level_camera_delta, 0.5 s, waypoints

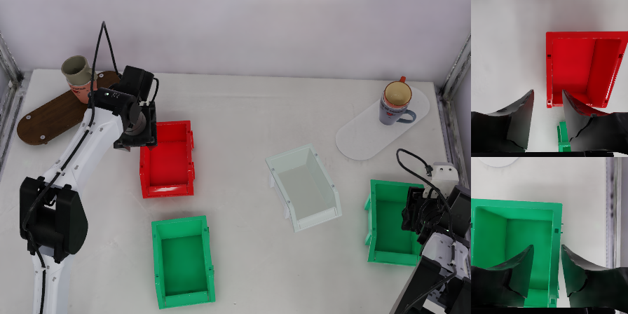R 408 1132 527, 1 63 77, 100 3 -4, 42. L -224 1081 676, -4 91 41, 100 1 7, 43. Camera 1196, 0 86 51, 100 0 0

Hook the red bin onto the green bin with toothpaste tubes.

R501458485500501500501 L500500500500500500499
